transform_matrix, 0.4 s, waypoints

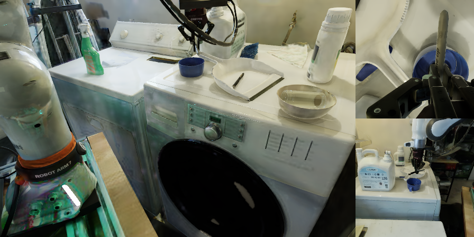R 542 180 113, 0 0 -100, -88 47 0, 11. Camera 89 -491 346, 38 74 -56, 86 -50 -7
matrix: -0.469 -0.883 0.003 0.542 -0.883 0.469 0.002 0.180 -0.003 -0.001 -1.000 0.113; gripper: 0.011

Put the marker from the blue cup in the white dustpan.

matrix: -0.813 -0.582 -0.005 0.626 -0.582 0.813 0.004 0.059 0.002 0.006 -1.000 0.108; gripper: 0.000
